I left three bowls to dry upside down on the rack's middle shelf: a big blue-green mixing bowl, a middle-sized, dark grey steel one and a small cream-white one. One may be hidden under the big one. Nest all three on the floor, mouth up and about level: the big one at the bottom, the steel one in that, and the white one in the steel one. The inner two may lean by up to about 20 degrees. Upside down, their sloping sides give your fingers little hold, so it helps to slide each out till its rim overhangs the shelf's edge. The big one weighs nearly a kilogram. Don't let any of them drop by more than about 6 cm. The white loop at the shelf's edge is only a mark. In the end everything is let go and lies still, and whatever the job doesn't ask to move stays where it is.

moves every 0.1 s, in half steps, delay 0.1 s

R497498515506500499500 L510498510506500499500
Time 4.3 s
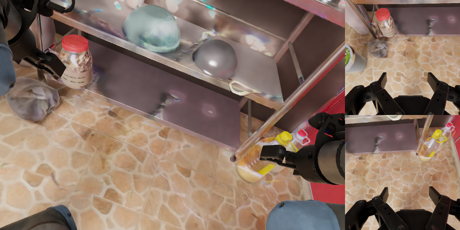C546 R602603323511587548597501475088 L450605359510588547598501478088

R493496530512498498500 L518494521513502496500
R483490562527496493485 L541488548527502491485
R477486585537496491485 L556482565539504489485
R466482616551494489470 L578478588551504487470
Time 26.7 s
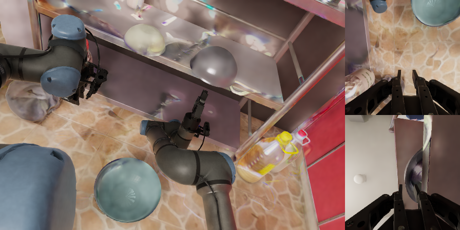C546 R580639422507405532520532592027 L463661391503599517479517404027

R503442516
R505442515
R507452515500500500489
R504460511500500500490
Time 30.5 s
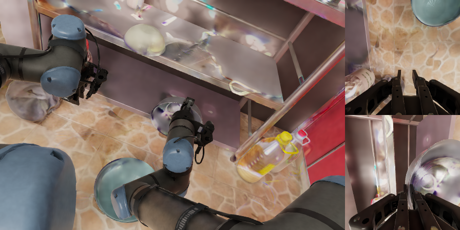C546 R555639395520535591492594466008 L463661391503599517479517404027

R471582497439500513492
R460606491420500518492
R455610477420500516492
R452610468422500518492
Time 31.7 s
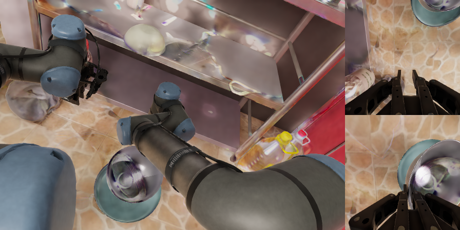C546 R531697372497599485479485403008 L463661391503599517479517404027

R496568476474500505492
R497550484482500503492
R499524492492500501492
R501512496
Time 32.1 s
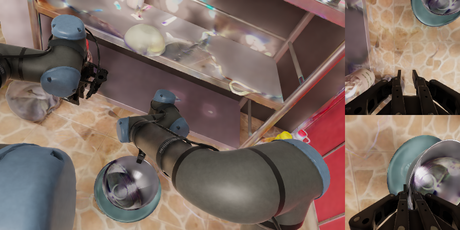C546 R529708368493595470479469407008 L463661391503599517479517404027

R502504498
R502504498
R500504498
hold
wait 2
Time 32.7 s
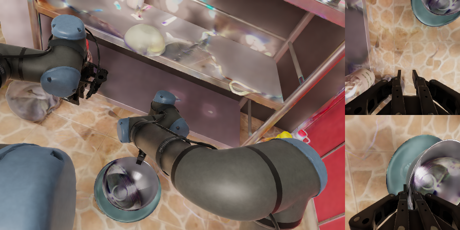C546 R530710368493595469479468408008 L463661391503599517479517404027

hold
R500508500
R500518502
R499534504
R499546506
R501554506
R501558504
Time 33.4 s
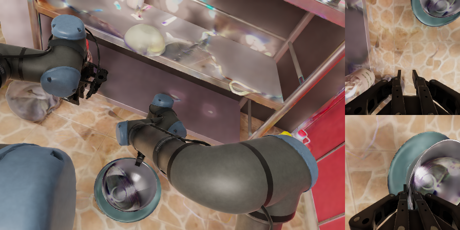C546 R529716368493595469480468408008 L463661391503599517479517404027

R502550502
R502542500
R502526500
R502520500
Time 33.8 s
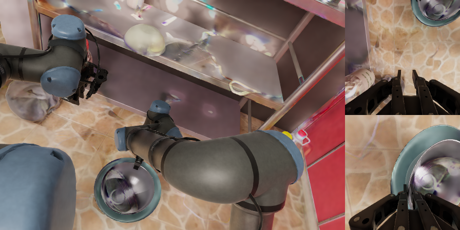C546 R529724369493595468480468408008 L463661391503599517479517404027

R502508500
R502504500
hold
hold
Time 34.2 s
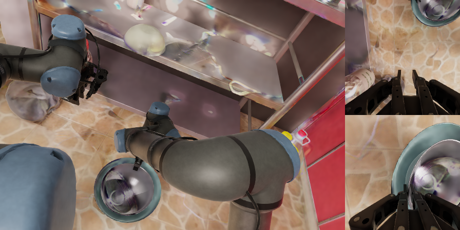C546 R529726369493595468480468408008 L463661391503599517479517404027

L509514503502500500500
L515528503504500499500
R502498500500500500514 L532560511508500497500
R500496502 L543582515509500496500
R501484504506500499511 L555582525521500494500
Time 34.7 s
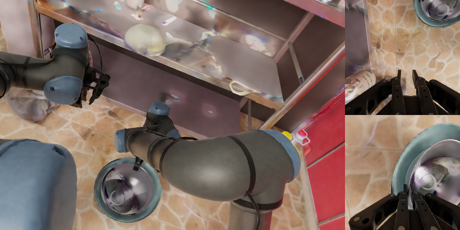C546 R529726369493595468479468408013 L466667393504598520479521405027

R501474508510500498500 L560568530531500492500
R504456511517500495500 L560520538549500489500
R504448513519500495500 L557484545559500488500
R515424514523500494500 L551442550572500483500
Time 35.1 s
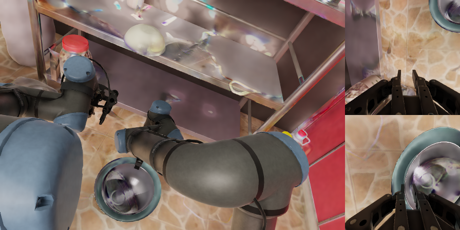C546 R530721370495597475479474406019 L477676399509590543481544412027

R523412514526500495500 L552428552576500482500
R539392513526500495507 L549418550578500482500
R550384509526500495507 L549418550578500482500
R571388502523500494514 L546426551578500482500
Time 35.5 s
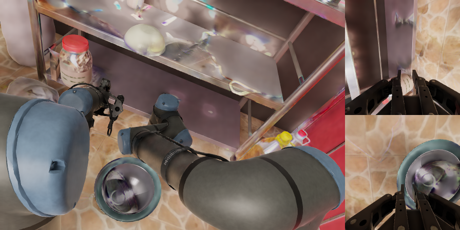C546 R535704373498600490478490403023 L486662409517558580488582444027

R586398495521500494508 L545436549580502482500
R605416485516500497517 L541452550580500482500
R618426479512500498511 L539462548580500482500
R627436473510500498521 L537474550578500482500
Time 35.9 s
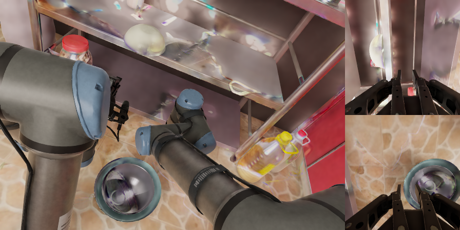C546 R552686371501600503478503402038 L494650418521508597498600492027

R629438473510500498512 L537478548578500482500
R629440473510500498522 L535482547578500482500
R629440471510500498512 L534482545580500482500
R629440471509500496522 L528488546580500484500
